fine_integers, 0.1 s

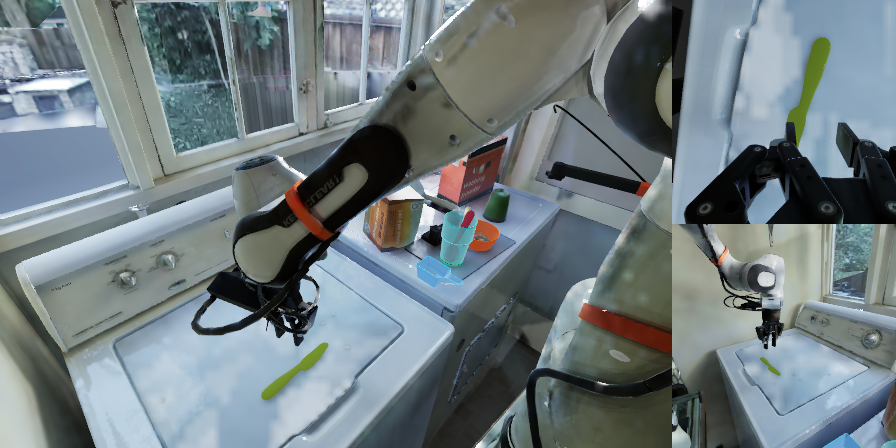R 396 204 109, -14 0 -99, 92 37 -13, 42. Camera 1 393 652, 66 -50 -56, -61 -80 0
39630,20369,10898,-16979,-25019,1166,4162

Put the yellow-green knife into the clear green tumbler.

37533,25234,7903,-20882,-23606,-610,4169
